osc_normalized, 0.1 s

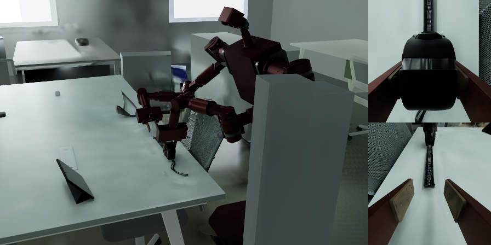R 441 -316 56, 0 85 -53, 100 1 0, 40. L 440 -27 63, 0 -41 -91, -100 0 0, 44. Camera 978 1677 844, -32 -88 -34, -94 34 0

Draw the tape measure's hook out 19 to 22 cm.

[-0.006, -0.004, 0.034, 0.000, 0.000, 0.000, -0.08, 0.002, 0.000, 0.030, 0.000, 0.000, 0.000, 0.18]
